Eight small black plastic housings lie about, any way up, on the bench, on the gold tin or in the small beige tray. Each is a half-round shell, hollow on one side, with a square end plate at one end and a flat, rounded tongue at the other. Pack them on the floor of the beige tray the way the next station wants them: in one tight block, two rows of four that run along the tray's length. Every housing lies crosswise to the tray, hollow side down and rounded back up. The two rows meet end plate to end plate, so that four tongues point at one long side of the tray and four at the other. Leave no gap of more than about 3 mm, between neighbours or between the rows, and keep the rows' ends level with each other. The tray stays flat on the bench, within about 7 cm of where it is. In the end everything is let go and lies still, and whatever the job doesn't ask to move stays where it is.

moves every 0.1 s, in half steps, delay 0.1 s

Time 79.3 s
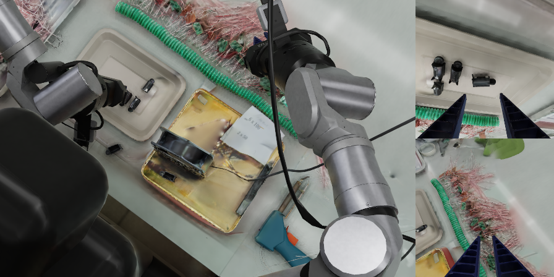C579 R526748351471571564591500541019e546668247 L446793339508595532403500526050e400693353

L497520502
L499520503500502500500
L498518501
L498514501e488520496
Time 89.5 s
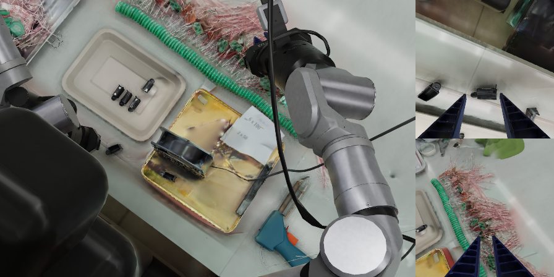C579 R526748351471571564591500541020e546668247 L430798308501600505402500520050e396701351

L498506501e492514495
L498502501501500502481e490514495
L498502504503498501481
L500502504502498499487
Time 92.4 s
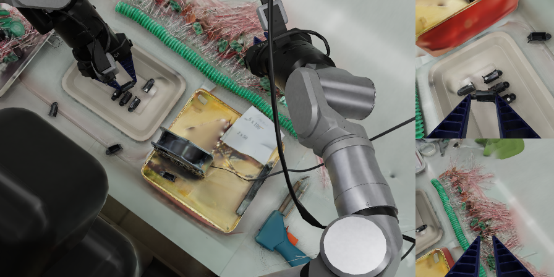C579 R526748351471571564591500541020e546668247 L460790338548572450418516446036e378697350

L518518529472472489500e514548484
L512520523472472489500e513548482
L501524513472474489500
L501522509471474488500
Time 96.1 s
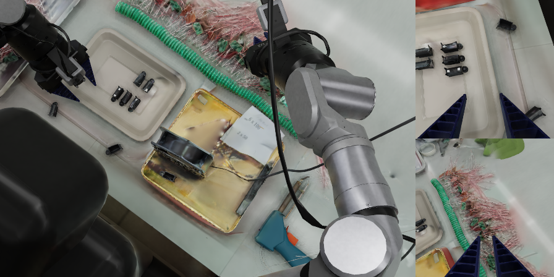C579 R526748351471571564591500541020e546668247 L432792332538584461429500430049e362683348

L469498482510484520500e505458504
L467500481508480521500
L471498485510478520500
L474498486511478517500
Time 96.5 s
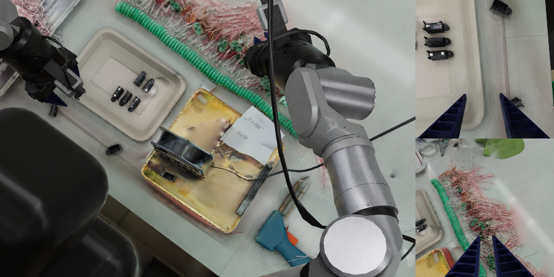C579 R526748351471571564591500541020e546668247 L425792330530591473441496419049e363677348

L475500487509478518500e486506493
L477500486507478519500e487516494
L481500489510478520500
L484500489510478520500
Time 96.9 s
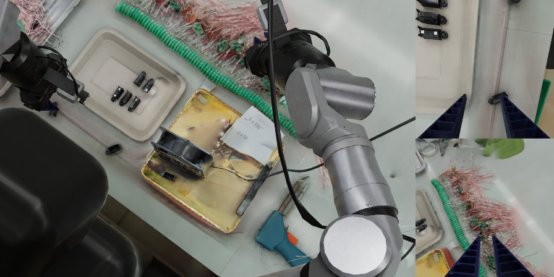C579 R526748351471571564591500541020e546668247 L420792329520597485457495410049e362678348

L485500488509480518500
L486500490510478520500
L487500491510478520500
L491500494509480518500
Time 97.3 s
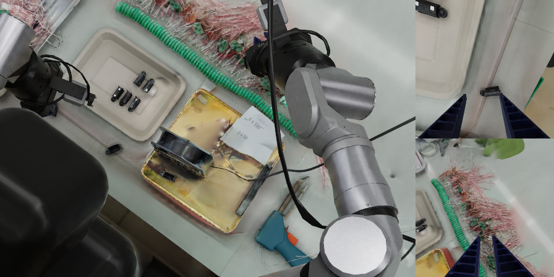C579 R526748351471571564591500541020e546668247 L417792327508600495474497403049e366682350

L491500496510478520500
L493498497506488510500
L495498496
L492500498
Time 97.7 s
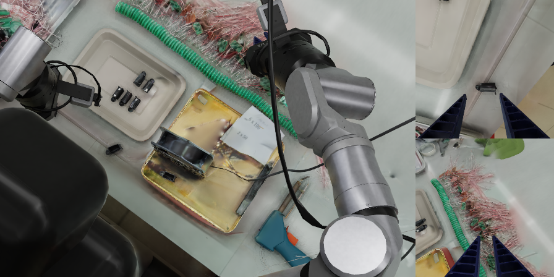C579 R526748351471571564591500541020e546668247 L415792327500600500484500401049e371685351

L491502494
L492502495
L491502496
L491500496
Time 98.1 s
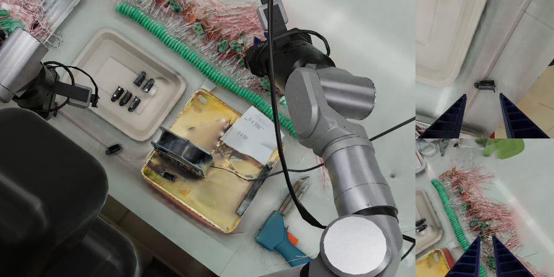C579 R526748351471571564591500541020e546668247 L414792326500600500484500401049e370685351

L492500495
L496500498
hold
hold
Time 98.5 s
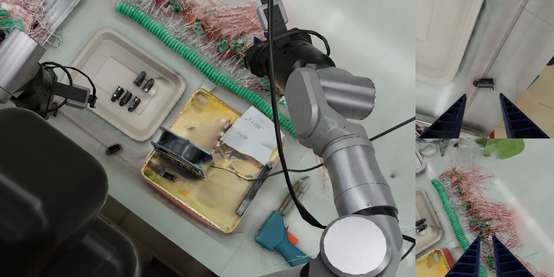C579 R526748351471571564591500541020e546668247 L413792326500600500484500401049e369685350

hold
L497518499
L497534499
L497526499
L498518501
L499520503
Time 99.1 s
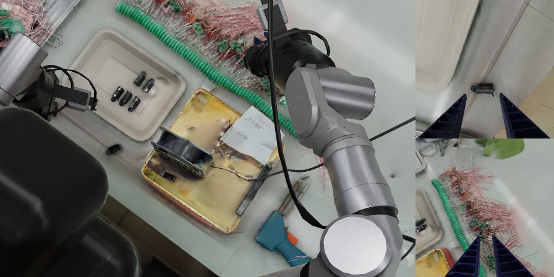C579 R526748351471571564591500541020e546668247 L413797326500600500483500401049e370688350

L498520501
L498514501
L498508501
L498504501
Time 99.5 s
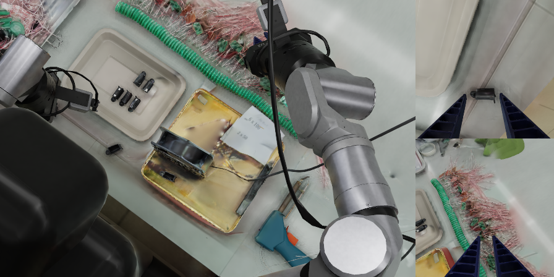C579 R526748351471571564591500541020e546668247 L413799326500600499484500401049e370689350

L500504500500500500481
L501502502500500500481
L501502502501500502488
L501500502501500502495
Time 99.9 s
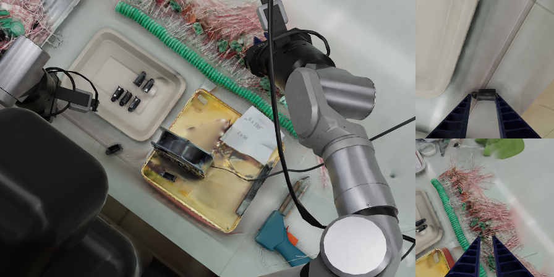C579 R526748351471571564591500541020e546668247 L413800326500600500484500401036e370689350

L500496500500500500495
L500490500500500500495
L500478500500500500505
L503470501
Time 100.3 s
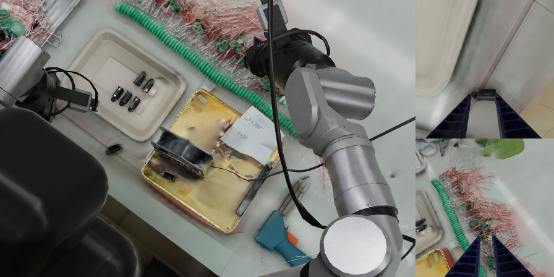C579 R526748351471571564591500541020e546668247 L413798325500600499484499401036e370689350

L504480502
L503492501
hold
hold
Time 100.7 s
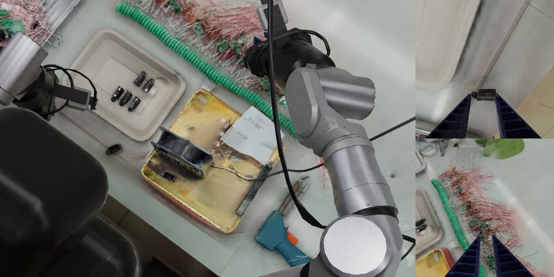C579 R526748351471571564591500541020e546668247 L413796326500600500484500401036e371686351

L520478509500510500500
L537458517500522500500
L559468529502522496500
L565488532502518499500
L566496534502516499500
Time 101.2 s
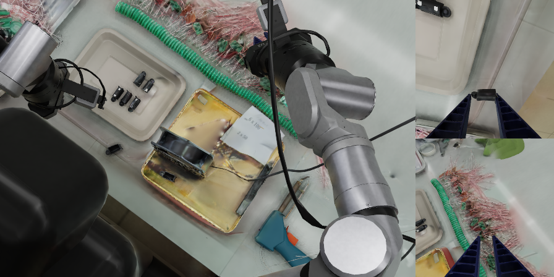C579 R526748351471571564591500541020e546668247 L422791329499600499470499405036e376684353

L569496537502516499500
L568498535502516499500
L569500537502514499500
L566502534500514500500
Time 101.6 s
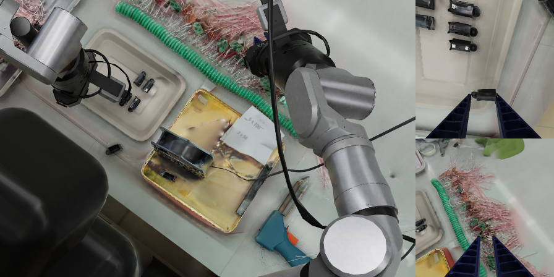C579 R526748351471571564591500541020e546668247 L435790336500600499458499409036e386686354

L568502535502516499500
L568502535502516499500
L566506534502516499500
L568510535502518499500
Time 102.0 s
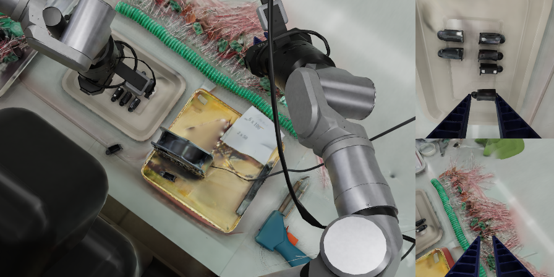C579 R526748351471571564591500541020e546668247 L449791342500600499447499415036e396687354

L546506523500512500500e544500495
L532512517e533502496
L524522515
L515524509
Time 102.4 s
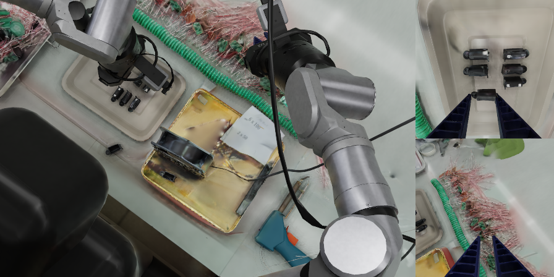C579 R526748351471571564591500541020e546668247 L457794346500600499442500418036e404689353

L504524502
L500520500
L500514500
L498508501
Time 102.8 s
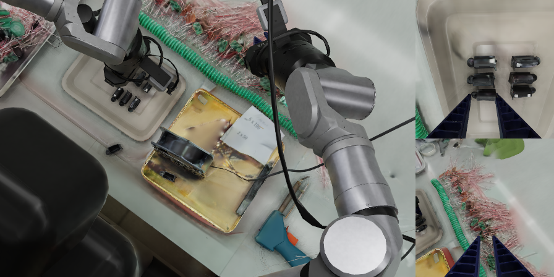C579 R526748351471571564591500541020e546668247 L457798346500600499443499418036e406691353

L500506500
L500504500500500500514
L500502500500500500507
L500496500
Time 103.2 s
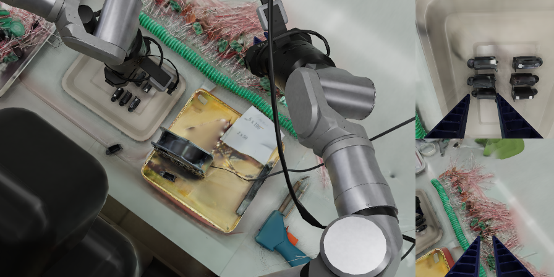C579 R526748351471571564591500541020e546668247 L457798346500600499443499418045e406691353

L500488500
L500478500
L502472499
L502468499500500500507
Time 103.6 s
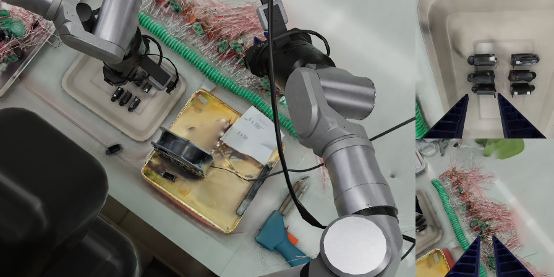C579 R526748351471571564591500541020e546668247 L457795346500600499443499418044e405690353

L502468499500500500507
L502480499502500499505
L502492499
hold
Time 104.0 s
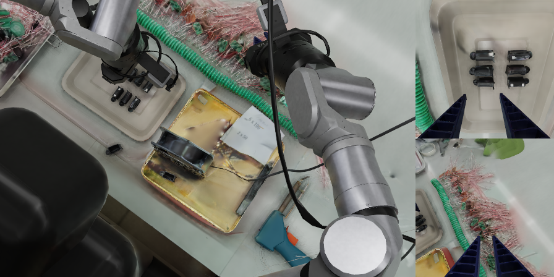C579 R526748351471571564591500541020e546668247 L457791346500600500443500418049e404687354

hold
hold
L484498475496512498500
L466496451493522493500
L464498447491522494500
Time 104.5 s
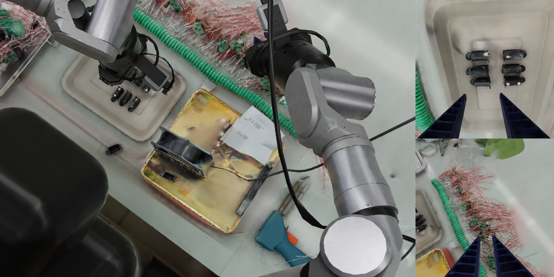C579 R526748351471571564591500541020e546668247 L456790344502600499439500421049e402686354

L464498444492522495500
L464498440493522493500
L457498433491524494500
L464500428492524495500e479494501
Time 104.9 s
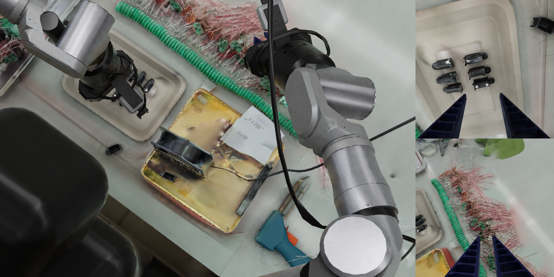C579 R526748351471571564591500541020e546668247 L447790331506600493425500433050e394685355

L473500425492524495500
L476500425492524495500
L493504429500520500500
L503506434507518503500
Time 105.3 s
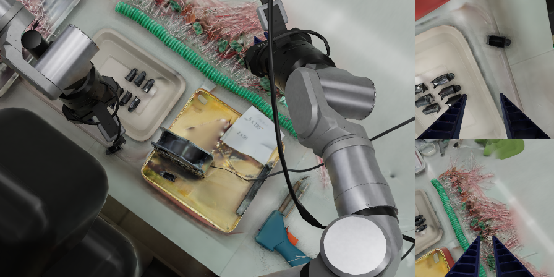C579 R526748351471571564591500541020e546668247 L443790317507599489416500446050e394686354

L511504443507518503500
L506504458506514506500
L506502472504508502500
L506502480503506501500
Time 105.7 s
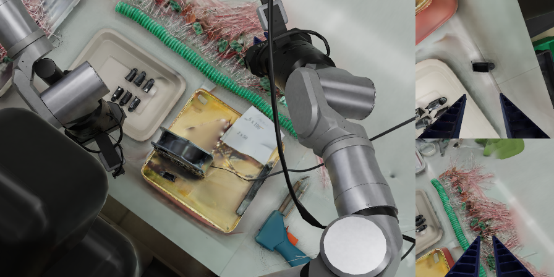C579 R526748351471571564591500541020e546668247 L445791308504600493411500454050e404691353

L506504480504506502500
L506504480504506502500
L506502487
L506502491501504502500
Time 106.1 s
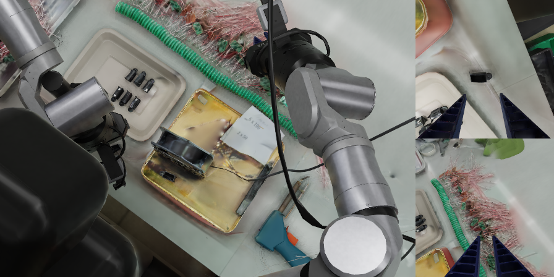C579 R526748351471571564591500541020e546668247 L446791304502600495410500457050e409693352

L506502491
L505502492503502501500
L504502491
L505502490503504501500
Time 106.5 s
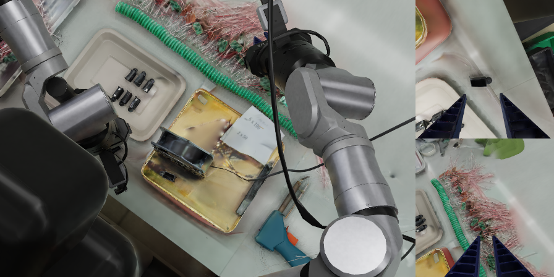C579 R526748351471571564591500541020e546668247 L447791303502600496409500459050e412694351

L503502493
hold
hold
hold
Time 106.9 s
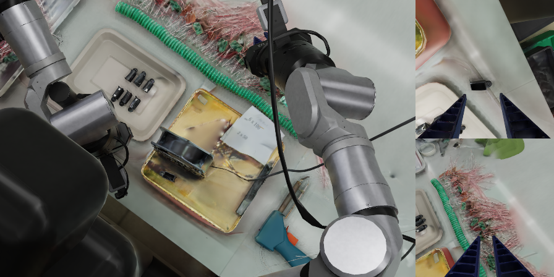C579 R526748351471571564591500541020e546668247 L447792302501600497408500460050e414695350

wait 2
L501516502501494502500
L504532502504490502500
L500532500504490502500
L499526498504490502500
L499518498501494502500
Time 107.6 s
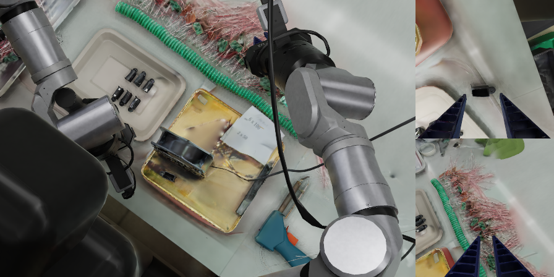C579 R526748351471571564591500541020e546668247 L448797302500600500411500454050e415698348

L499514498
L500508500
L499506498
L498502497500500500481
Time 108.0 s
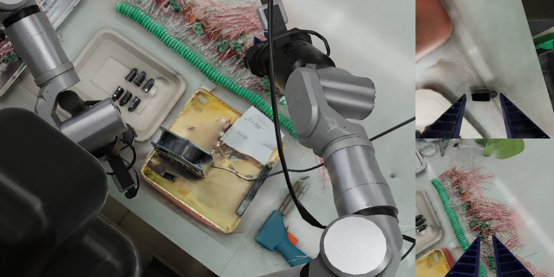C579 R526748351471571564591500541020e546668247 L448799303500600500412500453050e415700347

L498502497498500501481
L498500497498500501487
L498500497498500501494
L499494498500500500494
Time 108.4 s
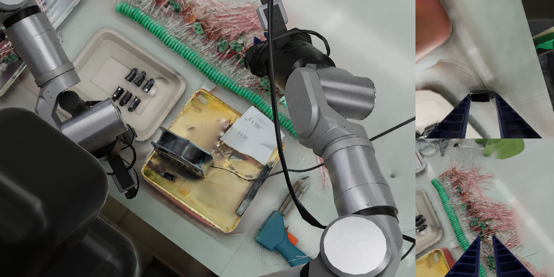C579 R526748351471571564591500541020e546668247 L448799302500600500412500453037e416700347

L499488498500500500494
L500478500500500500504
L503472501
L503480501
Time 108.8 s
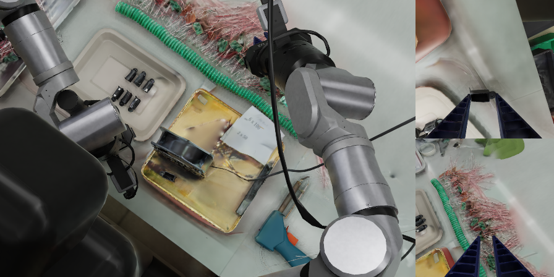C579 R526748351471571564591500541020e546668247 L448796302499600500412499453037e416698348

L503492501e507486503
Le507490500
hold
hold
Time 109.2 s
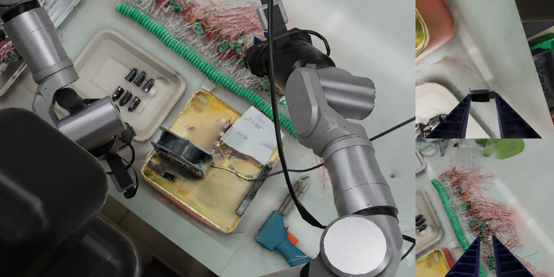C579 R526748351471571564591500541020e546668247 L448795302500600500412500453037e414695349

hold
L498480515491498494500
L495460534481494486500
L494468558479492482500
L493486564478492483500
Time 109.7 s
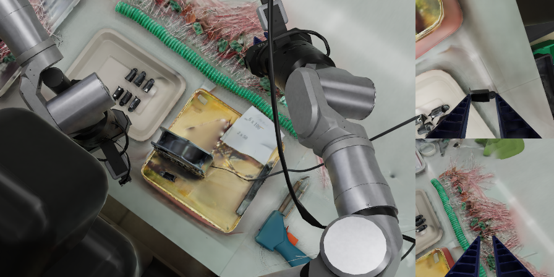C579 R526748351471571564591500541020e546668247 L447789308508599489413502451037e402690353

L490500566478490483500
L491502565480490484500
L490504559479490485500
L493504556479488485500
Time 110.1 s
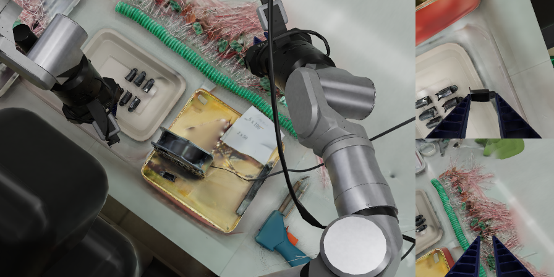C579 R526748351471571564591500541020e546668247 L446789319520594473415503447037e384683354

L492506555480488484500
L493508549480490484500e452512488
L496506545480488484500
L496506543480488484500
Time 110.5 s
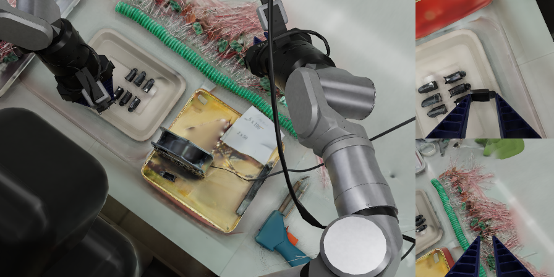C579 R526748351471571564591500541020e546668247 L445790328533585460419504441037e374684352

L493506538479488485500
L492508536479490485500
L494508532479490485500
L497508528479490485500
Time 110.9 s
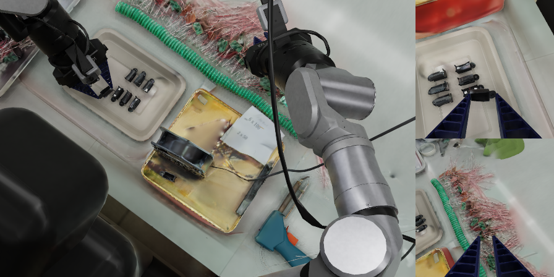C579 R526748351471571564591500541020e546668247 L444790334545573449423503436037e369692349

L496508527480490487500
L496510524479490485500
L497510521479490485500
L496512519479490485500
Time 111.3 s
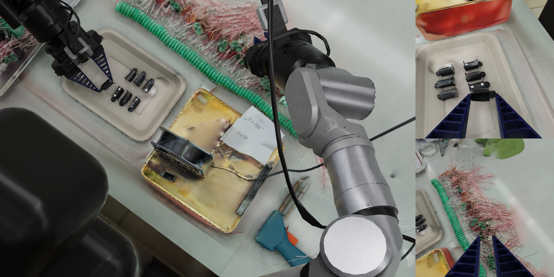C579 R526748351471571564591500541020e546668247 L444791337556558441427501432037e370702347

L496512517484492489500
L494514513490494495500
L498512511
L498512508
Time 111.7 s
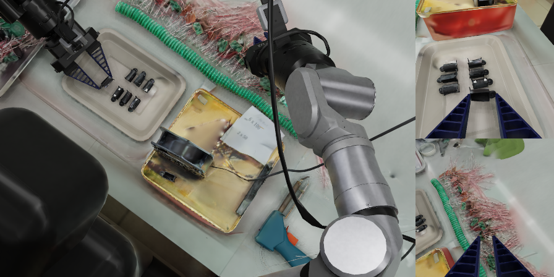C579 R526748351471571564591500541020e546668247 L444794339561550439430499429037e374709344

L499510503
L499508503
L498508501
L498508501
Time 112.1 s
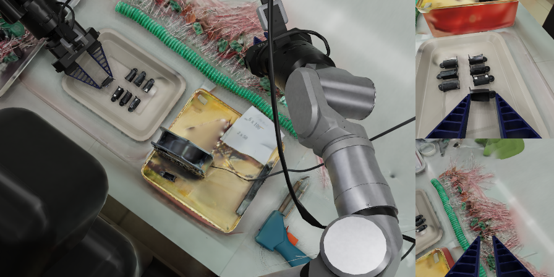C579 R526748351471571564591500541020e546668247 L444795340561550439430500429037e375711344

L498508501
L498508501
L498506501
L498506501
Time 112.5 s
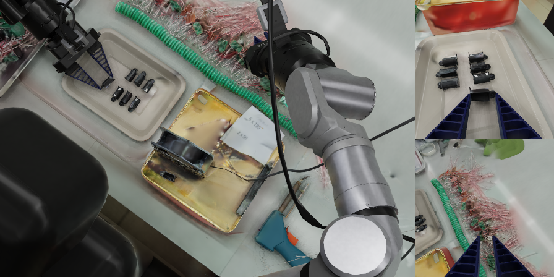C579 R526748351471571564591500541020e546668247 L444797340562550439430500429037e376712344

L497504499500500500514
L499502498500500500506
hold
hold
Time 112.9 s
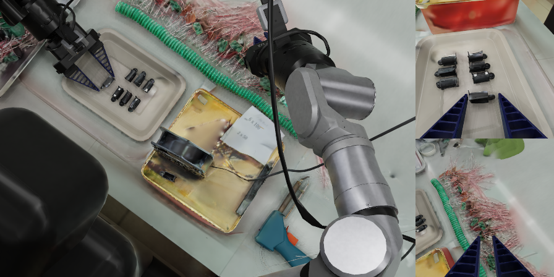C579 R526748351471571564591500541020e546668247 L444797340561550439430499429044e376712344

hold
hold
L498500501509502513507
L497498502517506527507
L501490497522510531505
